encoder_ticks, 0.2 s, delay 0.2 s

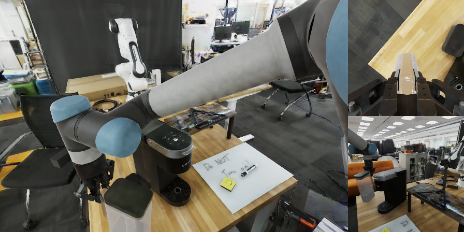R joints -157 -60 88 -119 -90 -7, 551 386 241, 0 0 -100, 50 -87 0, 21. Camera 156 415 682, 68 -54 -49, -63 -77 -3
267,1369,3053,697,1027,1973,21

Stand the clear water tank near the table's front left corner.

268,1387,3034,700,1027,1974,0
